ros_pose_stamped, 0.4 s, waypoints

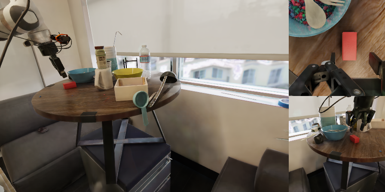R 445 203 75, 24 -6 -97, -28 -96 -1, 60. Camera 71 -588 231, 75 55 -36, 57 -82 -5
pose: {position: {x: 0.4448, y: 0.2033, z: 0.0746}, orientation: {x: 0.982, y: -0.141, z: 0.123, w: 0.012}}
gripper: {position: 0.0605}

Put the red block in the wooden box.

pose: {position: {x: 0.4619, y: 0.1978, z: 0.0221}, orientation: {x: 0.982, y: -0.144, z: 0.124, w: 0.019}}
gripper: {position: 0.0599}
